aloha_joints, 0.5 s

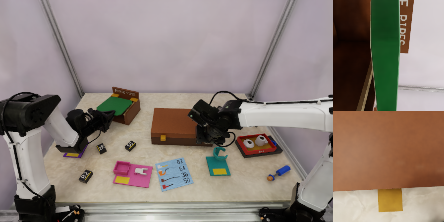R joints 53 97 70 -45 24 52, 271 -143 112, 49 -2 -87, -5 -100 -1, 48. L joints -5 116 32 77 27 -89, 435 280 107, 84 -54 -9, 9 -3 100, 5. Camera -172 28 638, 76 -1 -65, -1 -100 1
[-0.086, 2.020, 0.563, 1.351, 0.480, -1.548, 0.05, 0.919, 1.697, 1.218, -0.785, 0.419, 0.911, 0.53]

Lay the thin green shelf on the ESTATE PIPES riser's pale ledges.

[-0.071, 2.088, 0.563, 1.418, 0.492, -1.548, 0.00, 0.866, 1.781, 1.168, -0.641, 0.393, 0.842, 0.52]
